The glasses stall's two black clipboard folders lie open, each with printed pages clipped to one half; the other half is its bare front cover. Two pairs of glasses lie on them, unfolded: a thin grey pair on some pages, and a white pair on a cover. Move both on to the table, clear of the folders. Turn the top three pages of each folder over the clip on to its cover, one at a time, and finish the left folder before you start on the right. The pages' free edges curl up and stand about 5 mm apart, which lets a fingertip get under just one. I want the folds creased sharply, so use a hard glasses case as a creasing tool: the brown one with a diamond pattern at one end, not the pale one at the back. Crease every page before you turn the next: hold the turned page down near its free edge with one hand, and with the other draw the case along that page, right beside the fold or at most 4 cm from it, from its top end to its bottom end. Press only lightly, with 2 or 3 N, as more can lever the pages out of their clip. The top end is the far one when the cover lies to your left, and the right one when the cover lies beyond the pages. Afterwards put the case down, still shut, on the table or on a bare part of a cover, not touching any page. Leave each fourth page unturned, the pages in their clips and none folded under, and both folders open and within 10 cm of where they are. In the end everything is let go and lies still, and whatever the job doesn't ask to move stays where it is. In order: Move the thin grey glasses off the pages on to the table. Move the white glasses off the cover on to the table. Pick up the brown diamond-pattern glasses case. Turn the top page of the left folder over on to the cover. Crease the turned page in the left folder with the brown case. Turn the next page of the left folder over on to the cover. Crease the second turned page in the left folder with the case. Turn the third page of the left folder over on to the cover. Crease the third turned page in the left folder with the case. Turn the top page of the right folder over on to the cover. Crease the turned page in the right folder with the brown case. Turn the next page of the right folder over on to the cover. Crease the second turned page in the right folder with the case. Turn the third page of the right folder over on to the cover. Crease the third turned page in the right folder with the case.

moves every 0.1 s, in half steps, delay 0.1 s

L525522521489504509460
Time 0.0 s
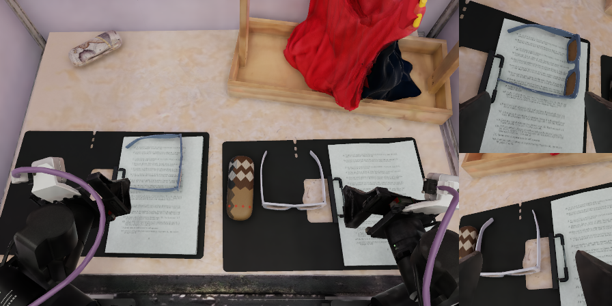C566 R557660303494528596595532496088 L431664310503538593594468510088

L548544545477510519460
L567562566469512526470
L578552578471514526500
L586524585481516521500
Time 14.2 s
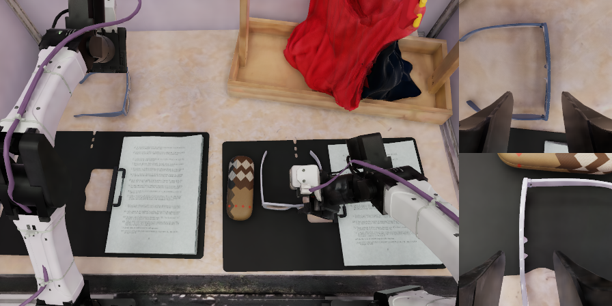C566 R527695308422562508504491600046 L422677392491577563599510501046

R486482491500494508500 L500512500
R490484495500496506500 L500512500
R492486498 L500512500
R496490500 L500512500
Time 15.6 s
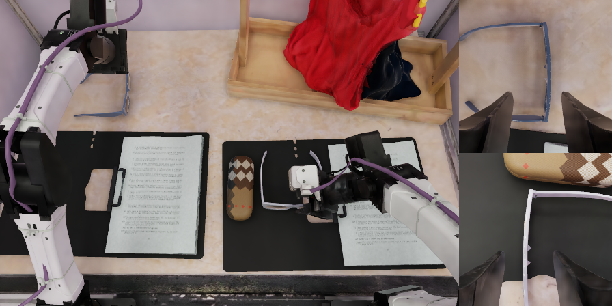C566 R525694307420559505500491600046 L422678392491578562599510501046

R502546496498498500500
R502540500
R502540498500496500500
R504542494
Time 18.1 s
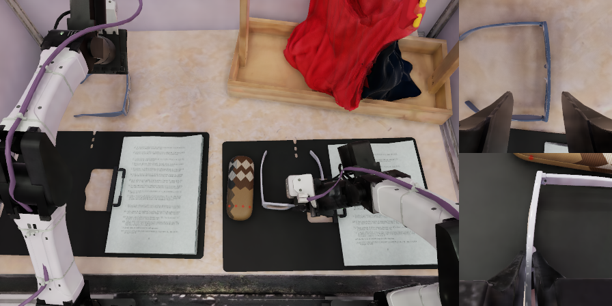C566 R525705307420559503497491600008 L422679392491578562599510501046

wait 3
R500462500
R500422500
R494388508
R485366515
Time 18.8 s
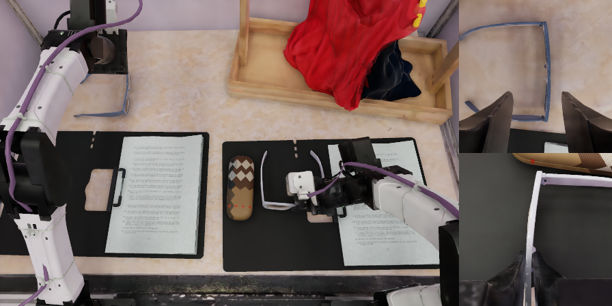C566 R525700307420560502497494600007 L422679392491578562599510501046

R466404528502504500493
R450450533494508498493
R438488541490510497493
R456500540494512496493
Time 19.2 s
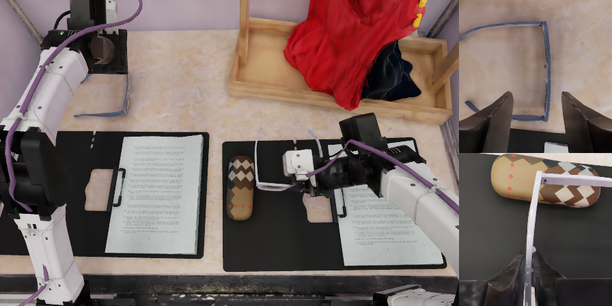C566 R520686312418558503497491600007 L422679392491578562599510501046

R455494562502516496493
R450488573508516496493
R433484589510516497493
R446486575510514499493
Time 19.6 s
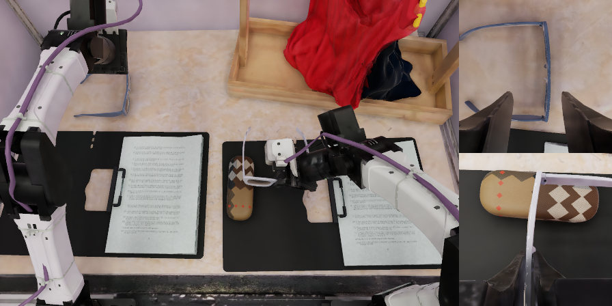C566 R513687317419559502500496600007 L422679392491578562599510501046

R448486575510516499493
R446484577510518499493
R433484589512518499493
R444484575512516499493
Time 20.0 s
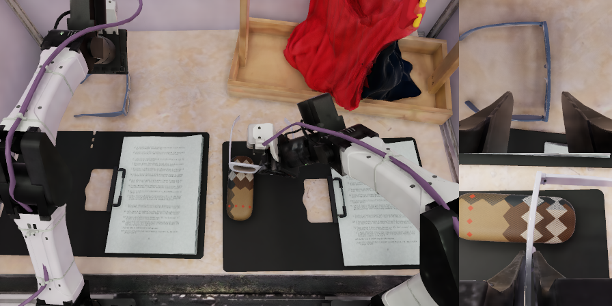C566 R505688326420560505504497600007 L422679392491578562599510501046

R446484573512516499493
R444480577512516499493
R431478590512518501493
R442480573512514501493
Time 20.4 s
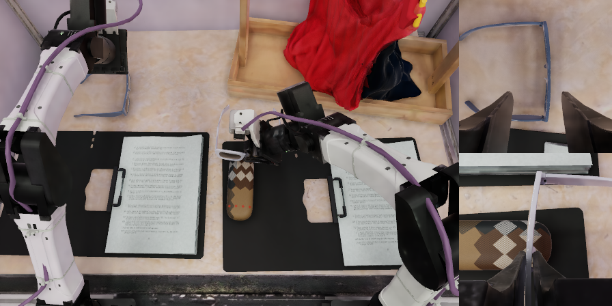C566 R496689336421561508508497600007 L422679392491578562599510501046

R444482571512516501493
R442480573512516501493
R427476586512518501493
R440478571512516501493
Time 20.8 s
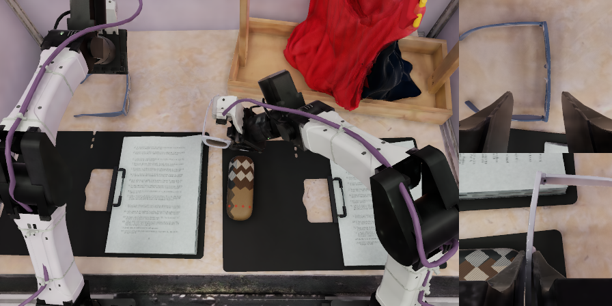C566 R489690343422561511511497599007 L422679392491578562599510501046

R440480569512516501493
R442478569510518501493
R429476584512518503493
R444478565508516500493
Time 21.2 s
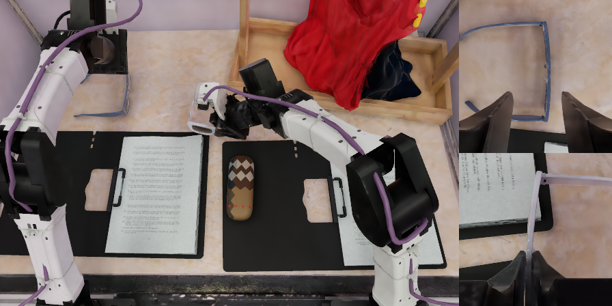C566 R481690352422561515515495599007 L422679392491578562599510501046

R447486557506516498493
R445486557504516498493
R432482571506518498493
R445484555504516500493
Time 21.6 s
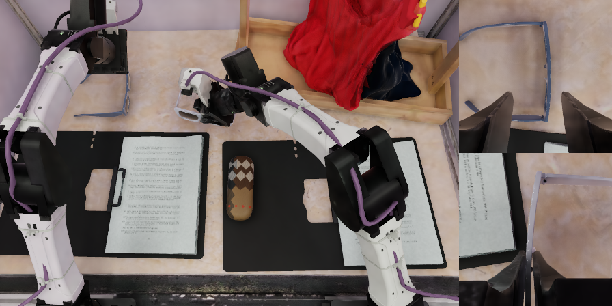C566 R472690362422560519519493598007 L422679392491578562599510501046

R449496549502516498493
R449502551502518498493
R443500563504518498493
R456522546504516498493
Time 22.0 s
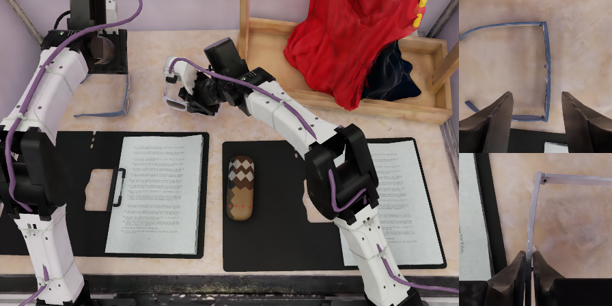C566 R464691370423560522522493597007 L422679392491578562599510501046

R473538521502512496493
R490542507500510496493
R489520509504510498493
R489520511506510500493
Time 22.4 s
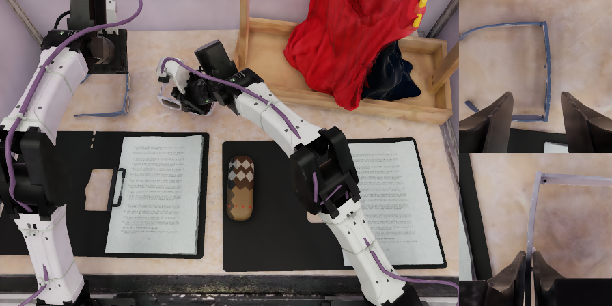C566 R461698373424562523524494597007 L422679392491578562599510501046

R489520513508510502493
R487518513510508503493
R485512517512508503493
R485504519512508503493
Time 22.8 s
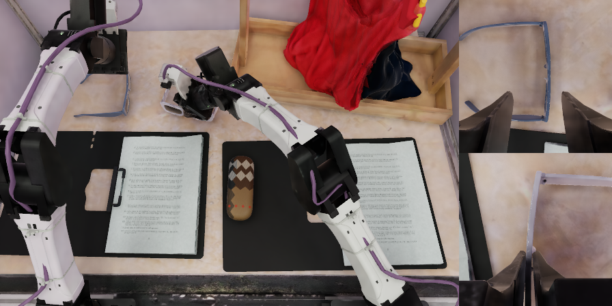C566 R461703372425563522525496597007 L422679392491578562599510501046

R485504519512508505493
R485506515512508503493
R487510515510508503493
R489508513508508500493
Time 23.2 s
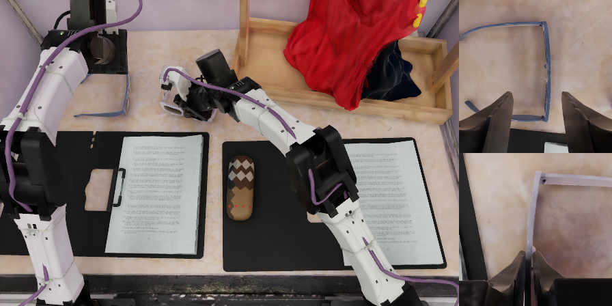C566 R461705373425562523525495597007 L422679392491578562599510501046

R489504511508508500493
R489502509508508500493
R489502509506508500493
R491502510506508500493
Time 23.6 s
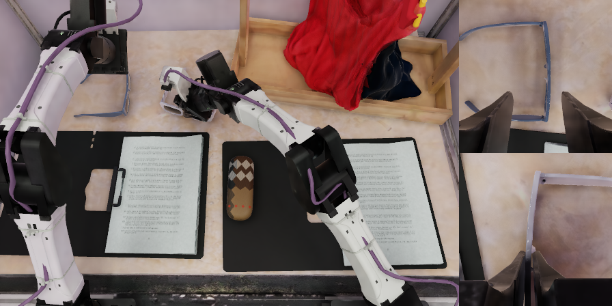C566 R460705373424561524525494597007 L422679392491578562599510501046

R492502508506508500493
R492502508506506500493
R494502504504506498493
hold
